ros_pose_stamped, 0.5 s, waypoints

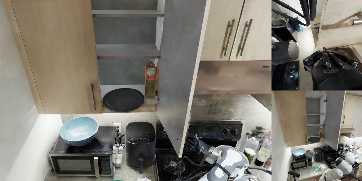R 337 -347 595, 67 72 16, -2 -19 98, 0. Camera -431 -30 1320, 88 -6 -48, -7 -100 0
pose: {position: {x: 0.3375, y: -0.3467, z: 0.5951}, orientation: {x: 0.273, y: 0.589, z: 0.723, w: 0.236}}
gripper: {position: 0.0003}

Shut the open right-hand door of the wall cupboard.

pose: {position: {x: 0.3247, y: -0.2886, z: 0.6441}, orientation: {x: 0.233, y: 0.577, z: 0.765, w: 0.167}}
gripper: {position: 0.0000}
